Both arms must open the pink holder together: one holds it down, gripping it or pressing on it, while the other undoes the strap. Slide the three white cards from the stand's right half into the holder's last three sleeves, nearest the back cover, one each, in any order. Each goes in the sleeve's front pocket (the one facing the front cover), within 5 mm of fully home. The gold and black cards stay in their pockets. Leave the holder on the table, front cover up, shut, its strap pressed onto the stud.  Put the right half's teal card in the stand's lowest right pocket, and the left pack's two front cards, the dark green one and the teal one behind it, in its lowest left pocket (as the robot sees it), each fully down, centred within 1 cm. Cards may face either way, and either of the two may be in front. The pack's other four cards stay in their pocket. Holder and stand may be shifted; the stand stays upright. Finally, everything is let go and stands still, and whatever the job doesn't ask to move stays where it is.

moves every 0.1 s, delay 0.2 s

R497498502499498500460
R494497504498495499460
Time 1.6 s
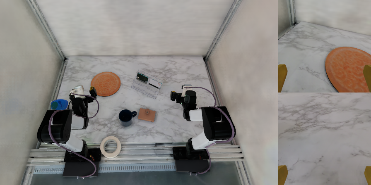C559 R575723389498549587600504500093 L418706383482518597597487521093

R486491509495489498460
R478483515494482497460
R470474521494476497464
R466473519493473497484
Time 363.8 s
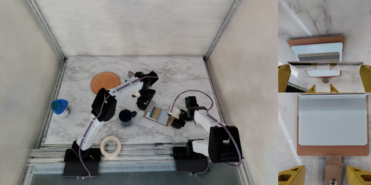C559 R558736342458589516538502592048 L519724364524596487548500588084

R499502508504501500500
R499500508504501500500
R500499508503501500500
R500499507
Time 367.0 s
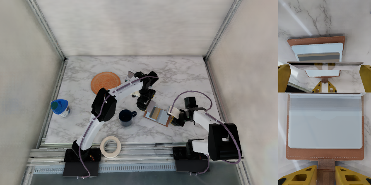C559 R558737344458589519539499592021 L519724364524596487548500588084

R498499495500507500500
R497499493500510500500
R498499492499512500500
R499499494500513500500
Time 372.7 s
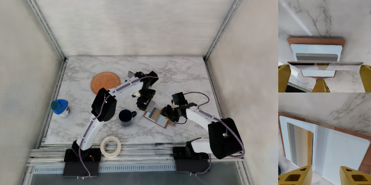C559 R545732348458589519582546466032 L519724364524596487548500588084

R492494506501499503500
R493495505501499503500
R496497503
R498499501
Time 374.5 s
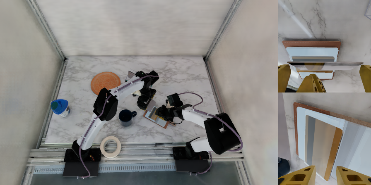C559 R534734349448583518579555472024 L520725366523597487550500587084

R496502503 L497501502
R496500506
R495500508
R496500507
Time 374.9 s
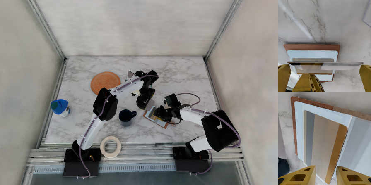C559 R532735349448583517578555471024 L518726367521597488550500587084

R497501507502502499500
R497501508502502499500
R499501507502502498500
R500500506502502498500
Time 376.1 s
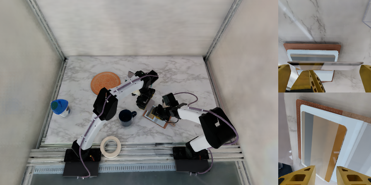C559 R530735351448584519578555471024 L518726367521597488550500587084

hold
hold
hold
R512496496500498501500 L502501497
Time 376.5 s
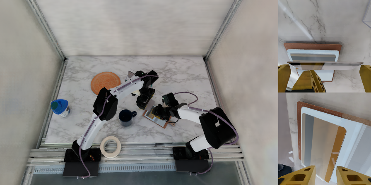C559 R530735351449584519578555471024 L518726367521597488550500587084

R523492492501496502500 L504502495499501500500
R535490488501490504500 L508505488499502500500
R541492480500483506500 L513507481498503500500
R529500473497482505500 L512507481498503500500
R525505468496477506500 L514510478498503500500
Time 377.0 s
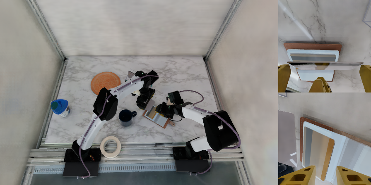C559 R540731356447581524577558474024 L519726366521597487551500586084

R521505468497474508500 L513512478497502500500
R519504473497478508500 L511513482497501500500
R515502476497479509500 L512514483
R509498477498479510500 L512515485498501499500
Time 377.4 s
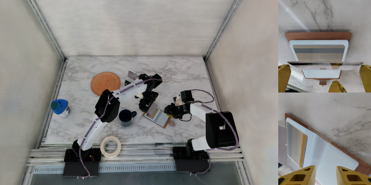C559 R550734353444581516579558483024 L523727361519597486555501584084

R507498478497482510500 L511515487
R502498479497487508500 L511515488
R494497479497490508500 L511515489
R492496481496493507500 L509514490
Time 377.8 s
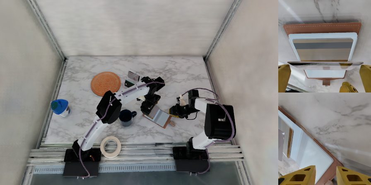C559 R557735352440579508579561497024 L526729357519597485557502582084

R492498483495496507500 L509514491498500499500
R492501485495497507500 L508514491
R493502485494498507500 L508513493
R493504486495499507500 L507510494
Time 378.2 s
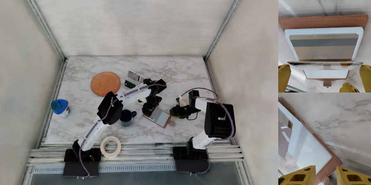C559 R556735350439579506579561501024 L528731356518597485557502582084

R493504487496499507500 L506507495
R493504488496499507500 L506505496
R493503487496499507500 L505505496
R493502486496499506500 L505505496
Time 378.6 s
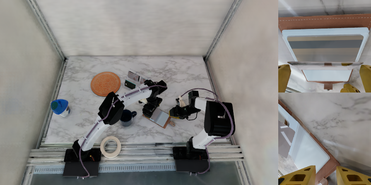C559 R556737350439579505579561501024 L528732355518597484557503582084

R493502485496499505500 L504505495
R492502485495499505500 L503504495
R493502485495499505500 L502502497
R493502485496499505500
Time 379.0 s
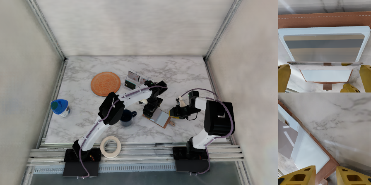C559 R556737350438578505578562500024 L529733354519597484557502582084

R495502487496499504500
R496502487496499503500
R497503488496499502500
R498503490496500501500
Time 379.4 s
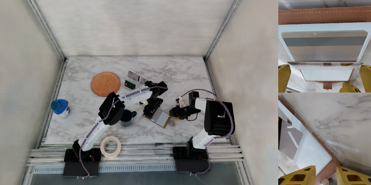C559 R555737350435576505576565501024 L530733354520597484557502582084

R499503491496500501500
R499503492496500500500
R499503492496500500500
R500503492496500500500
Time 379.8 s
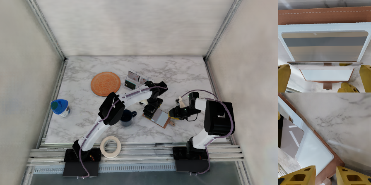C559 R555737349434575504575566501024 L530733354520597484557502582084

R500503492496500499500
R500503493496500499500
R500503493496500499500
R500503493496500499500 L499501500
R500502493496500499500 L499502500
R500502493496500499500 L499503500
R500502493496500499500 L499504501
R500502493496500499500 L500503501
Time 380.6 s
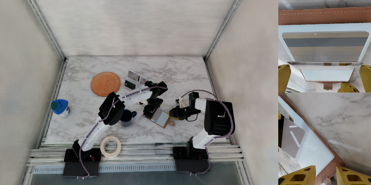C559 R555737349434575504575566501024 L530734354520597483557503582084

R500502493496500499500 L501502501
R500502493496500499500 L501502501
R500503493496500499500 L501502501
R500503493496500499500 L501502501
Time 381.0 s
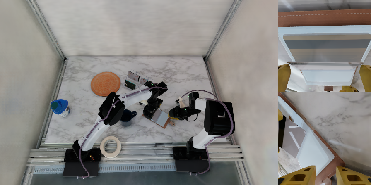C559 R555737349434575504575566501024 L529734354519597483557503582084

R500502493496500499500 L501501501
R500502493496500499500
R500502493496500499500
R500502493496500499500
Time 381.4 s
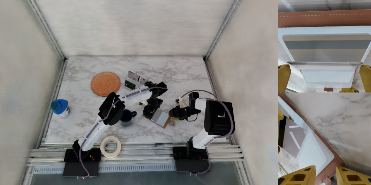C559 R555737349434575504575566501024 L530734354520597483557503582084

R500502493496500499500
R500502493496500499500
R500502493496500499500
R500502493496500499500
R500502493496500499500 L501501499
R500503493496500499500 L503501498499500499500
R500502493496500499500 L504501498
R500502493496500499500 L506501497499500497500
R500502493496500499500 L506501497498500497500
R500502493496500499500 L507501496498500497500
R500502493496500499500 L506501496498500498500
R500502493496500499500 L505501496
R500502493496500499500 L504501496
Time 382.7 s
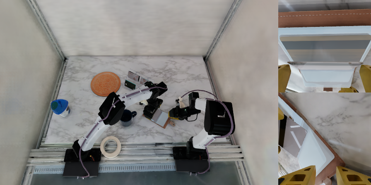C559 R555737349434575504575566501024 L530734354521596483557502582084

R500502493496500499500 L504501496
R500502493496500499500 L504501496
R500502493496500499500 L503501496
R500502493496500499500 L503501497
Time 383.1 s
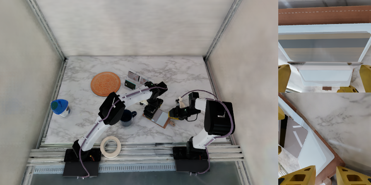C559 R555737349434575504575566501024 L531734354522596483556502583084

R500502493496500499500 L502501497
R500502493496500499500 L502501497
R500502493496500499500 L502501497
R500502493496500499500 L501501498
R500502493496500499500 L502501497499501498500
R500502493496500499500 L503501496498501496500
R500502493496500499500 L504501495498500495500
R500502493496500499500 L504502494497500495500
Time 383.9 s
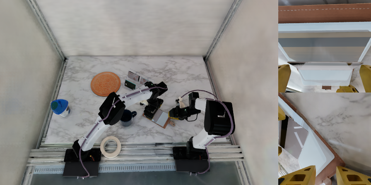C559 R555737349434575504575566501024 L531735354523596482556502583084

R500502493496500499500 L505501493498499495500
R500502493496500499500 L506500492498499495500
R500502493496500499500 L508499491498498495500
R500502493496500499500 L509499490498498495500
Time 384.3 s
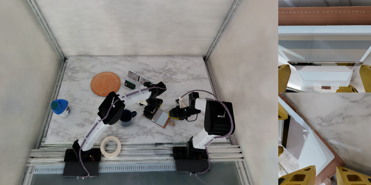C559 R555737349434575504575566501024 L531736353526595481554502584084

R500502493496500499500 L509499491498499495500
R500502493496500499500 L508499491498500496500
R500502493496500499500 L507498492499501497500
R500502493496500499500 L504496495
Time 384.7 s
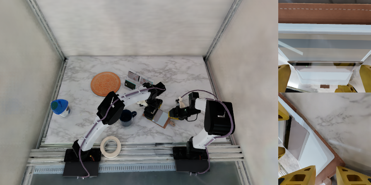C559 R555737349434575504575566501024 L533736352530593480553501585084

R500502493496500499500 L499496499
R501502493497500499500 L496495502
R500502493497500499500 L495495503
R500502493497500499500 L495495503
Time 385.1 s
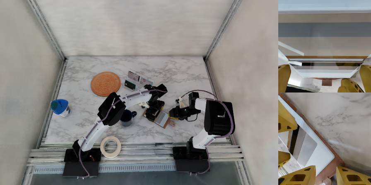C559 R555737349434575504575566501024 L535737350531593479554501584084

R501502493497500499500 L495495503
R501502493497500499500 L495495502
R501502494497500499500 L496495501
R501502494497500499500 L496495500
R501502494497500499500 L496496500
R501502494497500499500 L497495500
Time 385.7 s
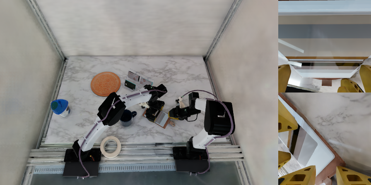C559 R555737349434575504575567501024 L535737350532592479554501584084

R501502494497500499500 L497496500
R501502494497500499500 L498495500
R501502494497500499500 L498496500
R501502494497500499500 L498496500
R501502494497500499500 L498496500
R501503494497500499500 L498496500
R501502494497500498500 L499496500
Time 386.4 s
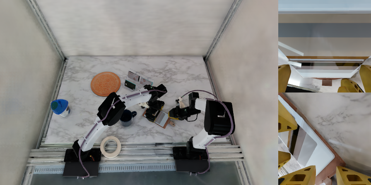C559 R555737349433574504574567500024 L535737350531593479554501584084

R502503495497500498500 L500497500
R502503495497500498500 L501498500
R502502496497500498500 L501498500
R502502496497500498500 L502498501
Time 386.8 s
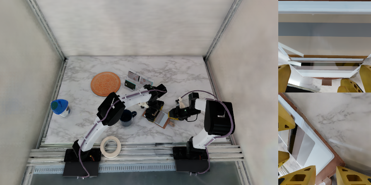C559 R554737348433574504574567500024 L534736350530593479554501584084

R502502496498500498500 L502498501
R502502496498500498500 L502499501
R502502496498500498500 L502499501
R502502496498500498500 L504499499499500497500
R502502496498500498500 L507500498499499496500
R502502496498500498500 L509501497498499495500
R502502496498500498500 L511501495497499493500
R502502496498500498500 L513502494497499492500
R502502497498500498500 L516502492496499491500
R502502497 L518502492496499491500
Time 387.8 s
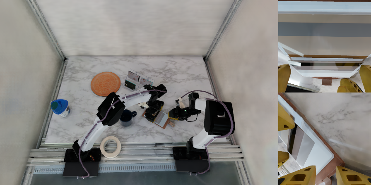C559 R554737348433574503574567500024 L534736350531593479553502585084

R502502497 L519501492496499491500
R502502497 L520501493497499491500
R502502497 L523501493497500490500
R502502497 L523501493497500490500
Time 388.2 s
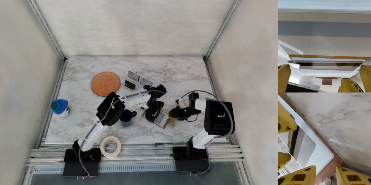C559 R554737348433574503574567500024 L534736349532592477552503585084

R502502497 L522501493497500491500
R502502497 L522501493497500491500
R502502497 L522501493498500491500
R502502497 L522501494498500491500
R502502497 L522501494498501491500
R502502497 L520501494498501491500
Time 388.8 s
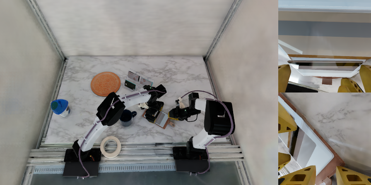C559 R554737348433574503574567500024 L535736348533592477551503586084

R502502497 L519502495499501492500
R502502498 L514503498499501494500
R502502499 L511501500500501495500
R502502499 L511500501500501495500
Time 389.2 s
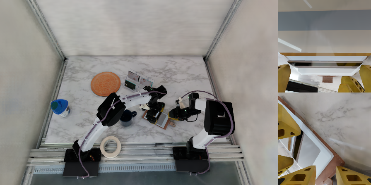C559 R554737347433574503574567499023 L537737347536590475551503586084

R502502499 L509501501501501496500
R502502499 L508501501501501496500
R502503499 L508501501501502496500
R502502499 L508500501501502496500
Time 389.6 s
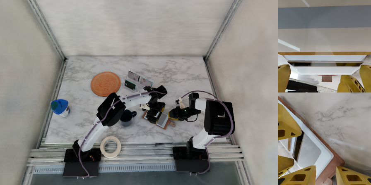C559 R554737347433574503574567499023 L538737347537589475551503586084

R502502499 L508500501501502497500
R502502499 L508500501501502497500
R502502499 L508500501501501496500
R502503499 L508500500502501496500
R502502499 L507500500502500496500
R502502499 L507499500503500496500
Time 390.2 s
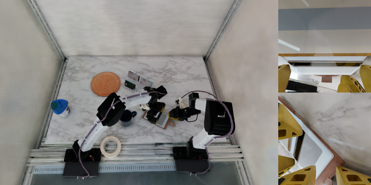C559 R554737347433574503574567499023 L538737347537589475550503586084

R502502499 L507499499503500496500
R502502499 L507498499504500496500
R502502499 L507498499503500496500
R501502499 L507498500503500497500
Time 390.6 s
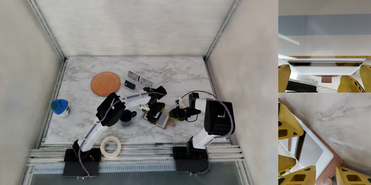C559 R554737347433574503574567499023 L538737347539589476550502587084

R501502499 L507497500503501498500
R501502499 L506497500503501498500
R501502499 L507497500503501498500
R501502499 L507497500503501498500
R501502499 L507497500503501498500
R501502499 L507497500503501498500
R501502499 L506497502503502498500
R501502499 L505498503503502499500
R501502499 L505498505503503499500
R501502499 L504498506502504500500
R501502499 L504498507502504500500
R501502499 L503498509502505501500
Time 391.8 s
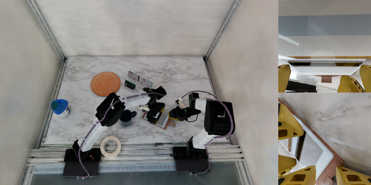C559 R555737347433574502574567499023 L538737346540589476549502587084

R501502499 L503499509502505500500
R502502499 L503499508502504499500
R502503499 L503499508503504499500
R502503499 L504499508503503499500
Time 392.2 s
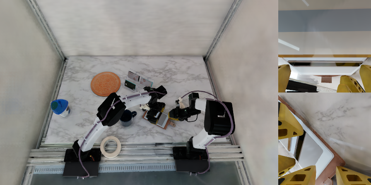C559 R554737347433574503574567499023 L538737347538589475550504586084

R502503499 L504499507503503499500
R502503499 L503500508503503499500
R502503499 L503500508503503498500
R502503499 L503500507503503498500
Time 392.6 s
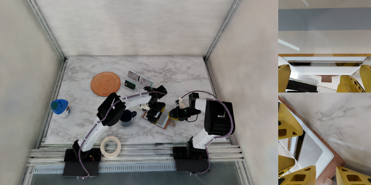C559 R554737347433574503574567499023 L538737347537589474550504586084

R502503499 L503500507503503498500
R502503499 L503500507503503499500
R502503499 L503500507502502499500
R502502499 L503500506
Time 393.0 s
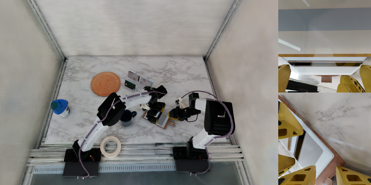C559 R554737347433574502574567499023 L538737347537589474552503586084

R502503499 L503499506
R502503499 L503500506
R502503499 L503499506502501498514
R502503499 L503499506502501498506
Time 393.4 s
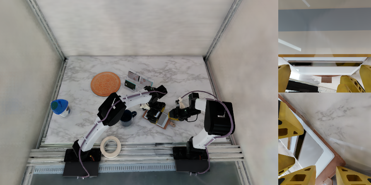C559 R554737347433574502574567499023 L538737347537589474552503585084

R502502499 L500496507503500500500
R501502500 L488499508504499506500
R501502500 L478504508505497512500
R501502500 L473506508507496516500
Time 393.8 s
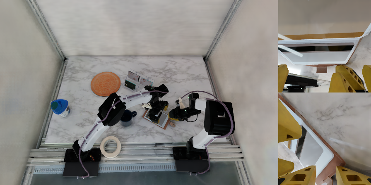C559 R554737347433574502574567499023 L543734348543586474554498584090

R502502500 L469507508508495519500
R501502500 L467507507508494520500
R501502500 L466507507508494521500
R501502500 L464506508508493522500
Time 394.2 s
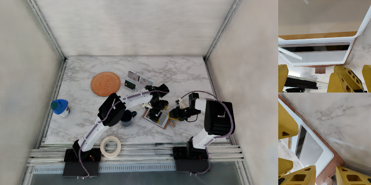C559 R554737347433574502574567499023 L542734349540589478554497584090

R501502500 L465504508508493521500
R502502500 L467505507506493518500
R502502500 L469506506505494516500
R501502500 L471505506504495514500
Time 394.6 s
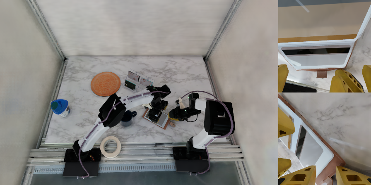C559 R554737347433574502574567499023 L540734349533593483553497584090

R501502500 L472505506503495514500
R501502500 L472505505503495513500
R502502500 L475504504502496512500
R502502500 L480502504502497509500
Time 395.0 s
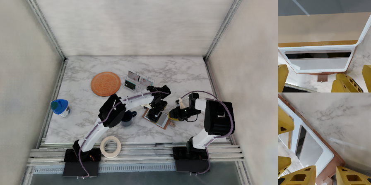C559 R554737347433574502574567499023 L537735349529595485552498585090

R501502500 L484501503502498507500
R501502500 L490499502501499504500
R501502500 L495498501
R501502500 L498498500
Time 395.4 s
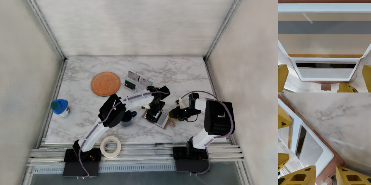C559 R554737347433574502574567499023 L533736349521597486550501586090

R501502500 L500497500
R502502500 L501497500
R502502500 L501497500
R501502500 L501497500
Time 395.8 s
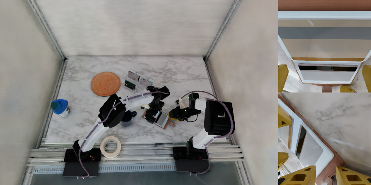C559 R554737347433574502574567499023 L532736349520597486550502586090

R501502500 L501498500
R501502500 L501497501
R502502500 L501498500
R502502500 L501498500
R501502500 L501498500
R501502500 L501498501
R501502500
R501502500
R501502500
R502502500 L501500501502502499460
R502502500 L501499501503504499460
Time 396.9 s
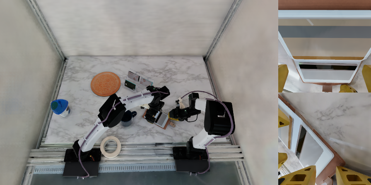C559 R554737347433574502574567499023 L532735349520597487550501586090

R501502500 L502499501507510498462
R501502500 L505498501510516497481
R501502500 L506497502513520497490
R502502500 L508497504516523497500
